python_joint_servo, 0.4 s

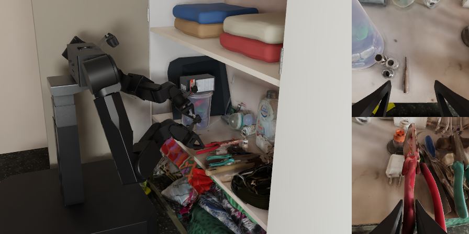R joints -12 18 44 -105 -4 -48 58, 436 -143 60, 79 -9 -60, -6 -100 7, 18. L joints 51 -22 -75 103 36 74 -73, 483 82 124, 59 -1 -81, -1 -100 1, 65. Camera -297 -1645 802, 36 87 -34, 93 -38 0
right.servo_j([-0.210, 0.313, 0.762, -1.835, -0.064, -0.832, 1.004])
right.gripper.move(0.018)
left.servo_j([0.882, -0.381, -1.317, 1.801, 0.625, 1.283, -1.279])
left.gripper.move(0.065)

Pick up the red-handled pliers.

right.servo_j([-0.215, 0.340, 0.884, -1.875, 0.205, -0.801, 1.021])
right.gripper.move(0.000)
left.servo_j([0.857, -0.384, -1.229, 1.842, 0.672, 1.258, -1.234])
